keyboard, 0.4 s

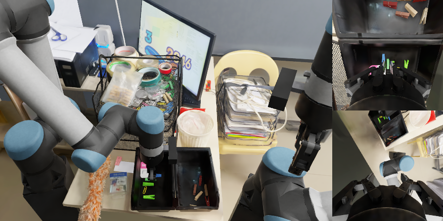R 271 384 294, 8 100 -1, 50 -3 87, 85. L -36 751 473, 0 100 0, 1 1 -100, 16. Camera 794, 1 68 73, 100 -2 0

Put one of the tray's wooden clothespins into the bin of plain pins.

L> d5 r15 s1 e3
